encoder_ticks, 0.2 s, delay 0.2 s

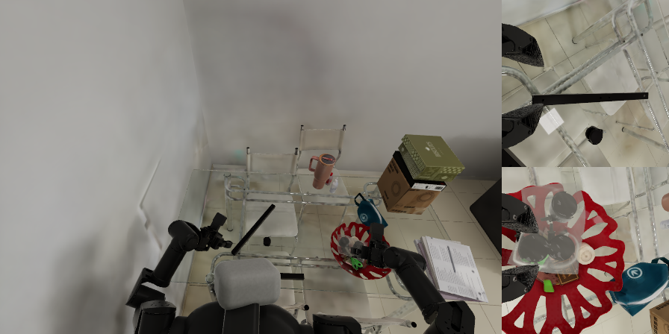R joints -25 -90 33 -98 -112 44 -26, 452 -528 172, 46 -10 -88, -20 -98 0, 43. L joints -30 29 -19 -113 59 89 17, 500 131 135, 47 -32 -82, -55 -83 1, 55. Camera -119 -22 1303, 70 3 -71, 6 -100 1
1760,1024,2425,936,772,2553,1755,43,1712,2382,1834,760,2719,3058,2244,55

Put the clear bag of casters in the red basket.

1805,1030,2473,961,763,2450,1750,0,1712,2382,1834,760,2719,3058,2244,55
